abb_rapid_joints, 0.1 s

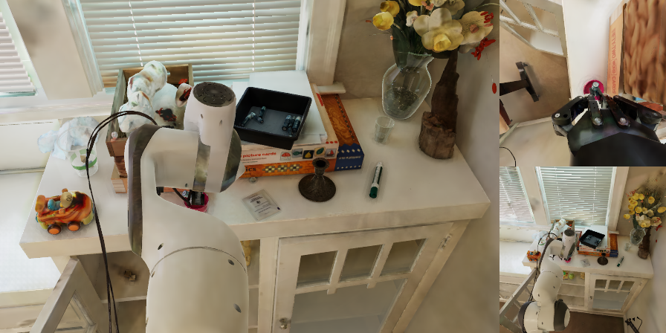R joints 10 20 -25 -83 19 114 88, 717 -100 448, 25 12 -96, 94 -28 21, 13. Camera 84 -11 1170, 67 -23 -71, -33 -94 0
MoveAbsJ [9.7,20.3,-24.9,-83.3,19.1,114.3,87.6], vmax, fine, tool0;
g_MoveTo 13.3;

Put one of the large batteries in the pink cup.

MoveAbsJ [9.1,21.5,-24.6,-83.2,19.9,115.5,86.0], vmax, fine, tool0;
g_MoveTo 0.0;
